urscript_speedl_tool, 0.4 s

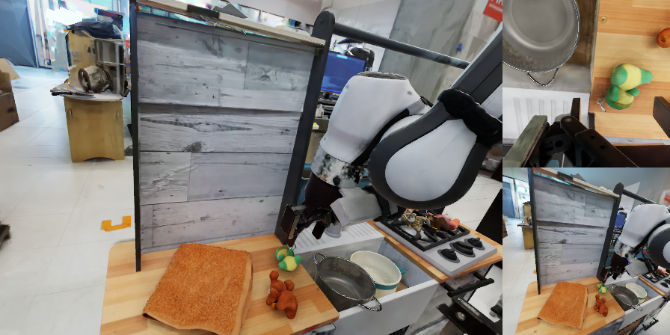R 163 323 427, -7 99 15, -88 1 -48, 73. Camera 514, 6 38 92, 99 -15 0

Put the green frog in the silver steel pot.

speedl(in_tool([-0.001, -0.001, -0.001, 0.00, 0.00, 0.00]), a=5)
rq_move(46)
